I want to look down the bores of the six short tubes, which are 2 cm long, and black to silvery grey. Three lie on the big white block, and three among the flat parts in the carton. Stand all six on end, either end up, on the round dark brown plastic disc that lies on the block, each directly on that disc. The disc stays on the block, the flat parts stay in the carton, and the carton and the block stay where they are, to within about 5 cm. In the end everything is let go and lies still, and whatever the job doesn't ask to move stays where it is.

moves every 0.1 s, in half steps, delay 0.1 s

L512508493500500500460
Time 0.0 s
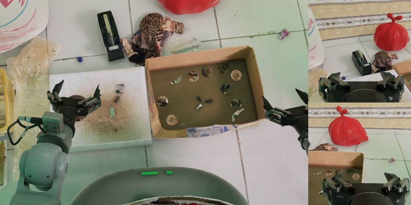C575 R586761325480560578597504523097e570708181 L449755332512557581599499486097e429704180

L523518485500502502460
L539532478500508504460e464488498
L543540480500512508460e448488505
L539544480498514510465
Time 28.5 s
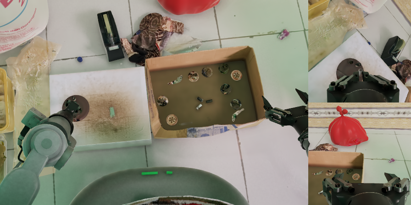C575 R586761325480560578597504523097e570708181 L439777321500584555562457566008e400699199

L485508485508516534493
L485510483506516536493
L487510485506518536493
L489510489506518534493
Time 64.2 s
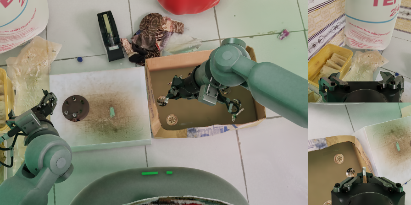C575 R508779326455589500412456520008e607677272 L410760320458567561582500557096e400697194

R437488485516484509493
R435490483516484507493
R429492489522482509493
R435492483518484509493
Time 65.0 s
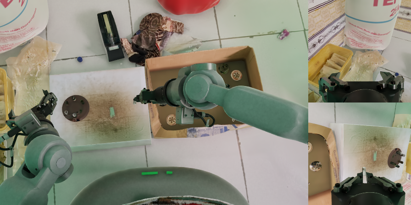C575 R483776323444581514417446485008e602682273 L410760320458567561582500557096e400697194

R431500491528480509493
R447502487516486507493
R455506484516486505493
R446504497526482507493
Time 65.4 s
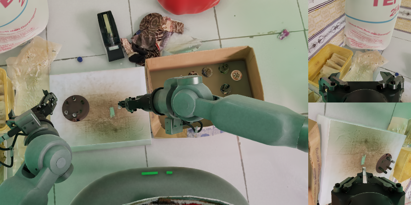C575 R473776321438576520423445467008e598685273 L410760320458567561582500557096e400697194

R435506485530478509493
R441508485530478509493e472522497
R449510488530478507493e474520497
R452510492530478507493
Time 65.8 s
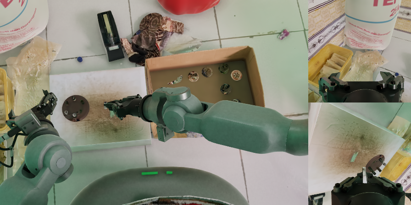C575 R461776320431567526432451445008e593687274 L410760320458567561582500557096e400697194

R456508492532478506493
R459512490532478506493
R463512490530478507493
R468512494530478505493
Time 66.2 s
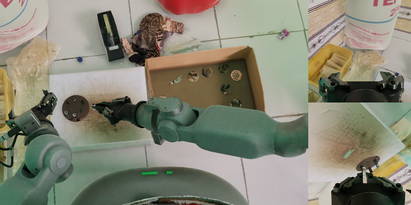C575 R453777319423557529445464425008e588690275 L410760320458567561582500557096e400697194

R472512495532478502493
R474510495530480503493
R482508497518488503493
R486506499516488501493
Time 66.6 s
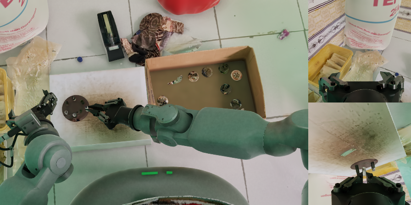C575 R448779318418549529457480412008e583691276 L410760320458567561582500557096e400697194

R484506499520486501493
R484506497522486501493
R486508497520486501493
R488510499518488501493
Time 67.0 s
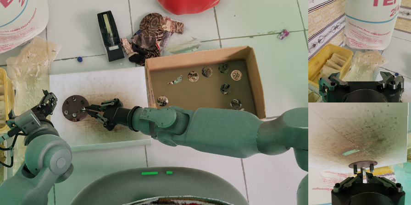C575 R445780318414544527466493406008e580691277 L410760320458567561582500557096e400697194

R490510500516490501493e484512493
R492506498508494502493e492512492
R496502500
R496496504
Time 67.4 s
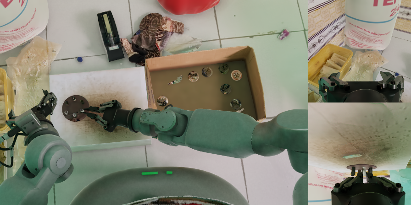C575 R444782317413542526472500404008e577693277 L410760320458567561582500557096e400697194

R496496502
R494496500
R496496500
R498496500
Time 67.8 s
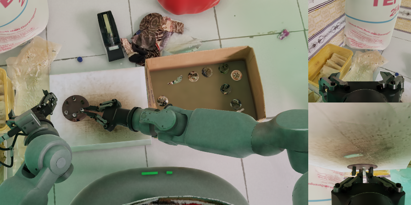C575 R444782318413541526472500404008e577693277 L410760320458567561582500557096e400697194

hold
hold
R502504498
R504510498
R504512498
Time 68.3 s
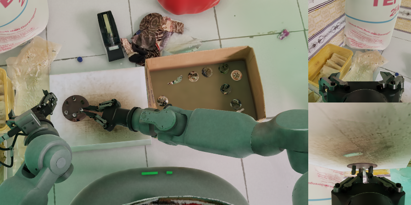C575 R444782318412541526472500404008e577693276 L410760320458567561582500557096e400697194

R500510500
R498506498500498500514
R500504498500498498514
R502504498500500498512
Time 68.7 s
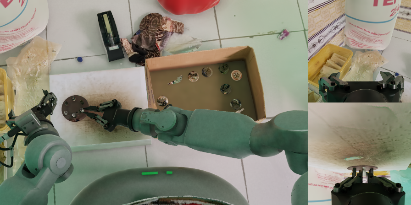C575 R444783318412541526472500404013e576694276 L410760320458567561582500557096e400697194

Re504506492
R510488498e518502491
R520476495
R536464494500494502500
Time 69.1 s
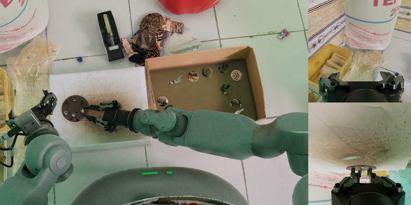C575 R444782317413541525472500404020e579693275 L410760320458567561582500557096e400697194

R548458490500486502500
R556460489500486502540
R553460483502486502540
R533466478502488502540
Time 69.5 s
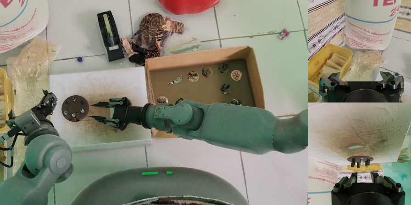C575 R453774314410539518480499402040e588688277 L410760320458567561582500557096e400697194

R515468481502488502540
R507474480502490502536
R509480486502494500523
R510492492500496500509
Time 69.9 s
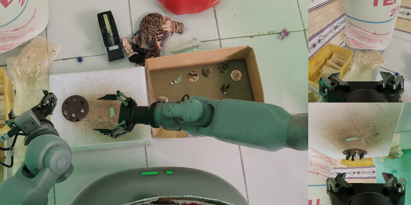C575 R456768311408538512487500401090e593684277 L410760320458567561582500557096e400697194

R504498496
R504504502
R504504502
hold
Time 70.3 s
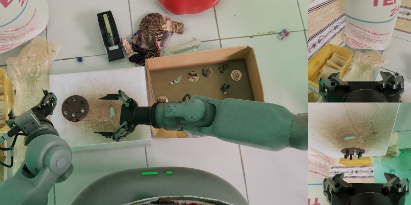C575 R456767310408538510489500401095e594683277 L410760320458567561582500557096e400697194

hold
hold
hold
hold
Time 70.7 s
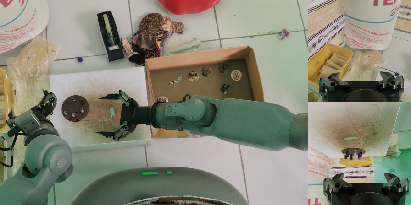C575 R457767310408538510489500401095e594683277 L410760320458567561582500557096e400697194

hold
hold
hold
hold
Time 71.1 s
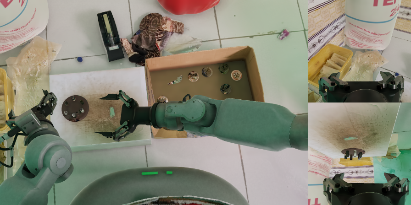C575 R457767310408538510489500401095e594683277 L410760320458567561582500557096e400697194

hold
hold
hold
hold
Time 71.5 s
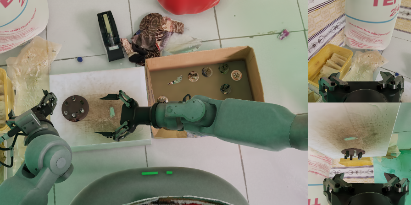C575 R457767310408538510489500401095e594683277 L410760320458567561582500557096e400697194

done
